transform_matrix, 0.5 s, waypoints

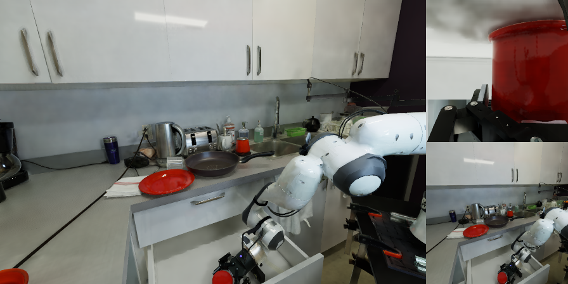R 633 288 -319, 48 81 -34, -86 51 -1, 89. Camera 359 716 375, 51 -83 -23, -86 -51 -6
matrix: -0.170 -0.859 0.483 0.633 -0.297 0.512 0.806 0.288 -0.940 -0.007 -0.342 -0.319; gripper: 0.089

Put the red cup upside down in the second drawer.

matrix: -0.171 -0.857 0.487 0.634 -0.295 0.516 0.804 0.290 -0.940 -0.006 -0.341 -0.318
